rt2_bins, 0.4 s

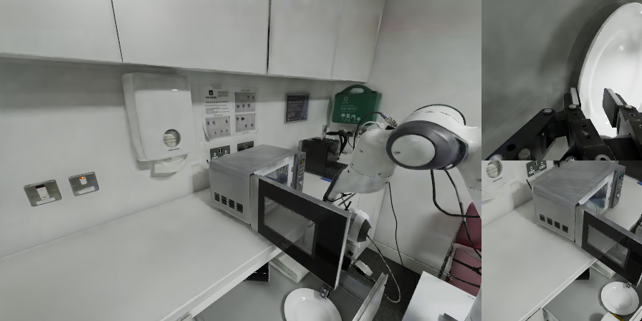R 364 86 -168, -3 66 -75, -5 75 66, 29. Camera 136 648 534, 75 -59 -31, -62 -78 -1

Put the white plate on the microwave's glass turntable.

0 127 136 127 128 128 128 171
